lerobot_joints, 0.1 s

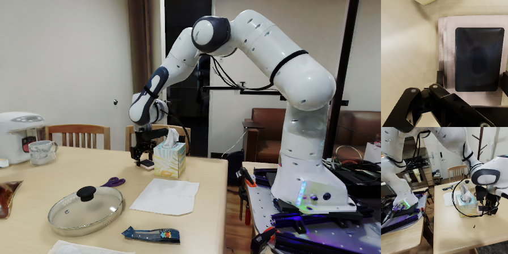R joints -22 46 -1 -99 1 145 6, 611 -248 13, 0 0 -100, 46 89 0, 73. Camera 233 599 408, 17 -96 -23, -99 -17 1
{"j1.pos": -21.5, "j2.pos": 46.1, "j3.pos": -0.6, "j4.pos": -98.8, "j5.pos": 1.1, "j6.pos": 145.2, "j7.pos": 5.5, "grip.pos": 82}

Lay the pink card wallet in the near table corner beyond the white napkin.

{"j1.pos": -25.8, "j2.pos": 45.6, "j3.pos": 0.8, "j4.pos": -93.2, "j5.pos": -0.6, "j6.pos": 139.1, "j7.pos": -7.3, "grip.pos": 38}
